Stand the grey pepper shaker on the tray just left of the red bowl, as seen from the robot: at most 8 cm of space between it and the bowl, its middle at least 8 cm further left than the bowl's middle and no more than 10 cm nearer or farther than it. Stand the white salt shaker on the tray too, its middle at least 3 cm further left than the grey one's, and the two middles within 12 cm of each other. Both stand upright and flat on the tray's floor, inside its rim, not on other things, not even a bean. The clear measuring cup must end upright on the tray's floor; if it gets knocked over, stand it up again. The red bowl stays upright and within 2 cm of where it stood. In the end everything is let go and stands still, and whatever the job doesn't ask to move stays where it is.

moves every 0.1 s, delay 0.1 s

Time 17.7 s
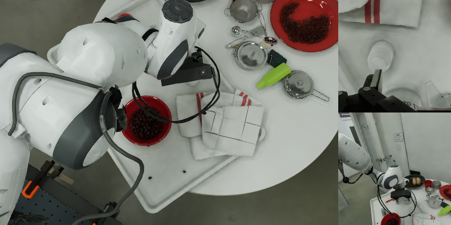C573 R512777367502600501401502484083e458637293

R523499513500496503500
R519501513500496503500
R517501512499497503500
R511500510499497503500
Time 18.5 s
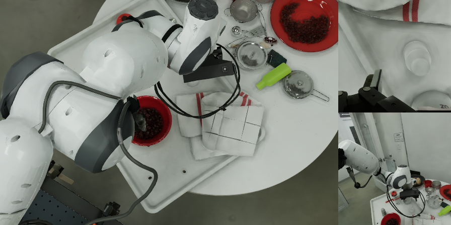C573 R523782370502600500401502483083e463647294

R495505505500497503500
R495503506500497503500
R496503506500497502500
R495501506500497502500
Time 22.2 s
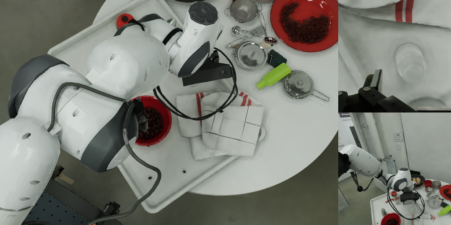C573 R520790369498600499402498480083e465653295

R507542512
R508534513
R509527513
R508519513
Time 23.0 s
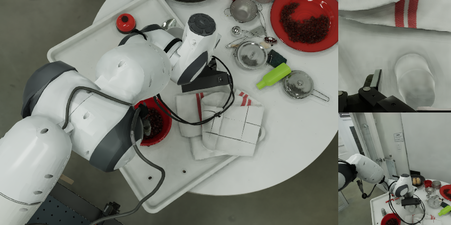C573 R520800370498600500402498480083e466662297

R505510510501500498460
R505509509500500498460
R505506508500500498460
R506502506500500498460
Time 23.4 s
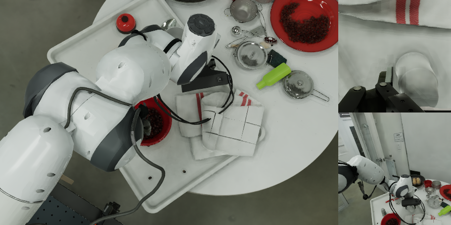C573 R520803371499600500402499480052e466664297

R506498503500501499460
R504497500500501499460
R502497497499501500463
R500498497499501500463
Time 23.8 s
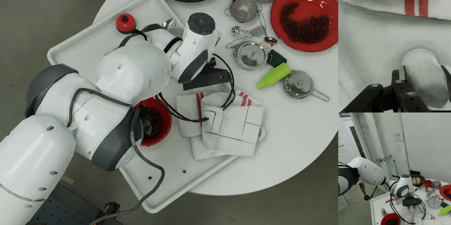C573 R522802373500600501402500480037e465666298

R499499497499501500463
R498499497
R498499497
R498499498
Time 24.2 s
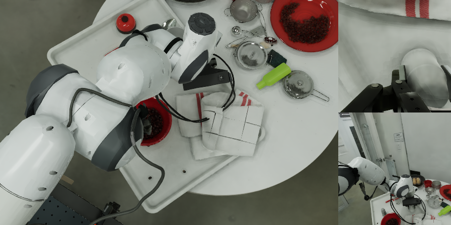C573 R522802373500600501402500481037e465666298

R498499498
R498489498
R498479498
R496461498
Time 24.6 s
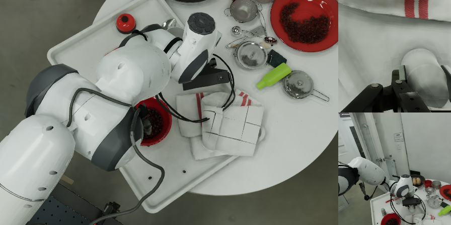C573 R522802373500600501402501481037e465664297

R492445497
R478432494
R465426492
R447431489
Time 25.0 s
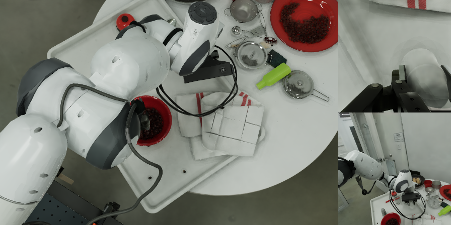C573 R521788375502600501402502481037e463654297

R433440486
R444459484
R446473484
R451483485
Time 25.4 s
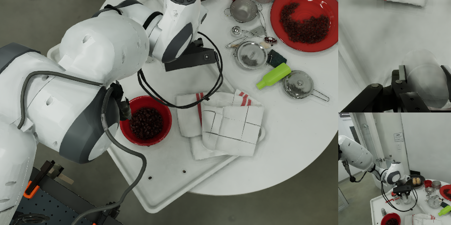C573 R506774374500600499402500481037e456639295

R450488487
R461491490
R459491492
R457491493
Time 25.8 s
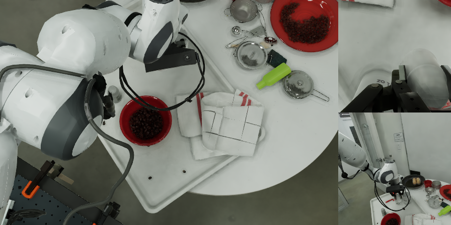C573 R494773372500600498402499481037e451632295

R451492494
R461492494
R459492494
R458491494
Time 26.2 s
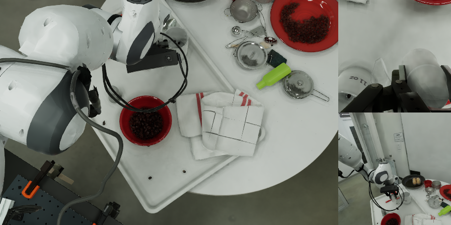C573 R482773372500600498402499481037e447629295

R453492494
R462492494
R460493495
R459494494
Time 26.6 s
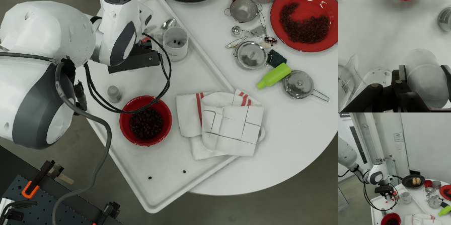C573 R471773371500600498402500481037e442626295

R454495494
R463494495
R462500495
R462505495
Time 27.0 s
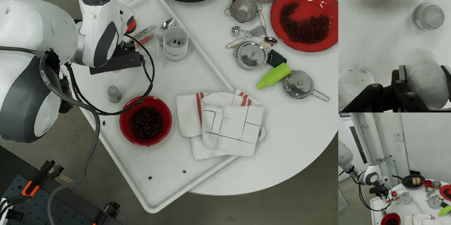C573 R459774371500600498402500481037e437625296

R459510495
R468508496
R471516497
R474525498
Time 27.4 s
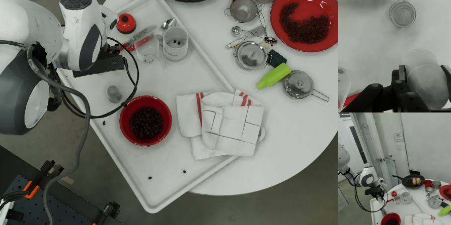C573 R449777370500600498402500481037e433625298

R474535499
R481530499
R486534501
R491533503
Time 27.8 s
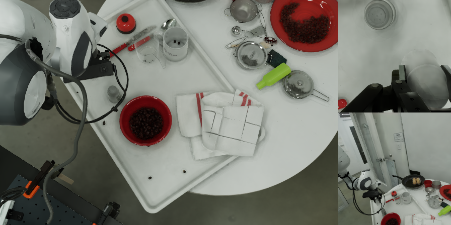C573 R441785368500600498402499481037e431629302

R495533505
R497528507
R498525508
R500522509
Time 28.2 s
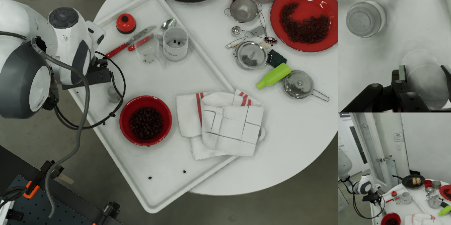C573 R440793367500600498402499481037e431635305

R501519509
R501517508
R501515508
R501512508
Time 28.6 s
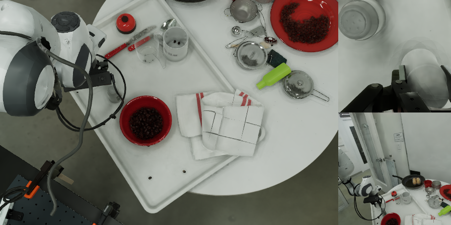C573 R440798367500600498402499481037e431639307

R500512508
R500512507
R500512507
R500510507
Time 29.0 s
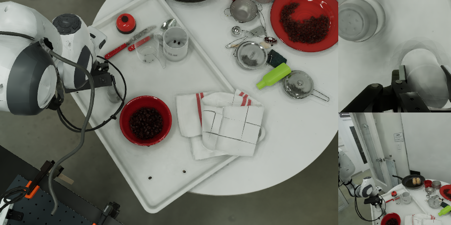C573 R440801367500600498402499481037e431641308

R501507507
R501505507
R501503507
R500503506
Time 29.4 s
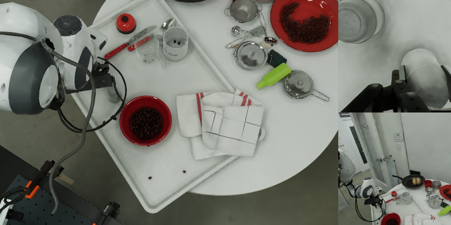C573 R440802367500600498402499481037e431642308

R500503506
R500503505
R500502503
R500501502
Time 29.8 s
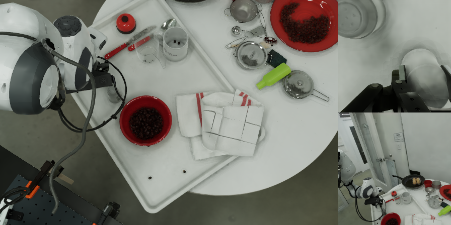C573 R440802369500600500402500481037e431643309

hold
hold
hold
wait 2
R500499499500500500527
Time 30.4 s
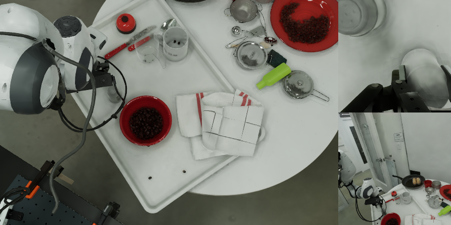C573 R440803369500600500402500481037e431643309

R500499499500500500527
R500499499500500500527
R500499499500500500520
R500498499500500500511
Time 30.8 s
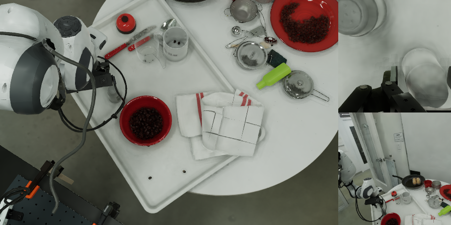C573 R440803369500600500402500481062e431643309

R500497499
R500488499
R500479499
R500462499
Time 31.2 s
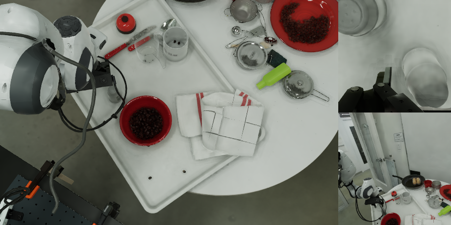C573 R440802370500600501402500481064e431641308

R499446497
R498433492498500501519
R497426488497500501519
R495430485497500502516
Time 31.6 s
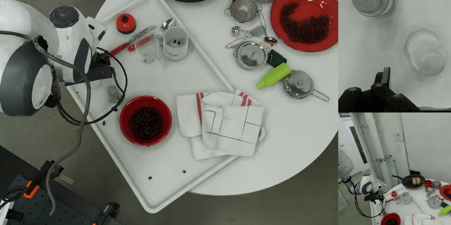C573 R441789373502600503402502481076e430633304

R494437483497500502507
R494457482497500502500
R495475482497500502500
R495488484497500502500
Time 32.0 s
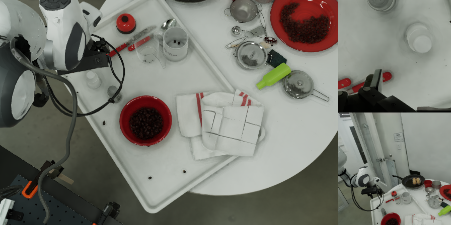C573 R441774373502600502402502481083e429623298

R495495486498500502500
R495497488498500502500
R497495491
R498494495
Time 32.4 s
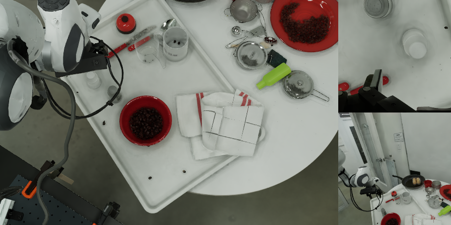C573 R440774370501600501402501481083e429621296

R499494498
R500496499
hold
hold
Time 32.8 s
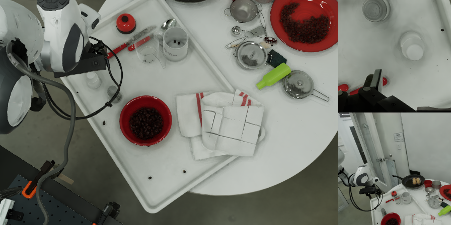C573 R440772369501600500402501481083e429620295

R500502501
R500502501
R500502502
R500502502
R500502502
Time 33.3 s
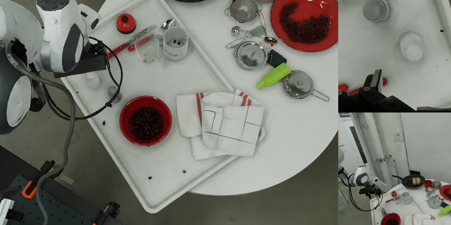C573 R440772369500600500402500481083e429620295

R500502502
R500502502
R500502502
R500502502
R500502502
R500502502
R500502502
R500502502
R500502502
R500501502
R500501502
R500500502
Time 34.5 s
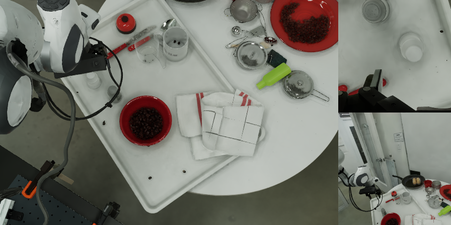C573 R440773369500600500402500481083e429620295

hold
hold
hold
hold
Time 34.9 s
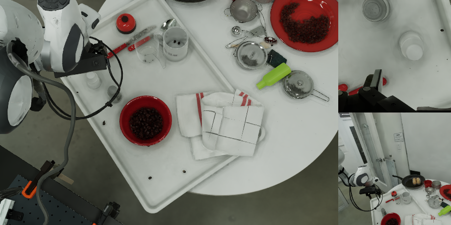C573 R440773369500600500402500480083e429620295

hold
hold
hold
hold
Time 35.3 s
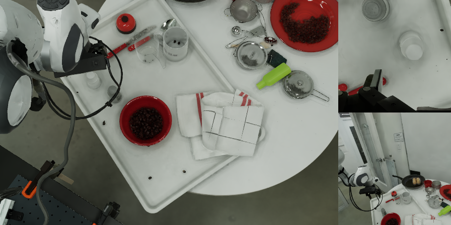C573 R440773369500600500402500480083e429620295

hold
hold
hold
hold
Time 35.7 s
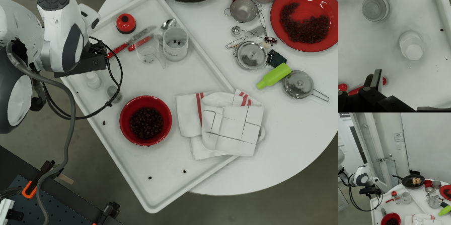C573 R440773369500600500402500480083e429620295

hold
hold
hold
hold
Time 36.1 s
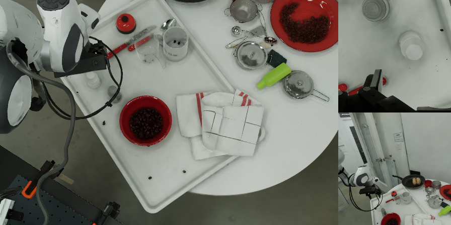C573 R440773369500600500402500480083e429620295

done
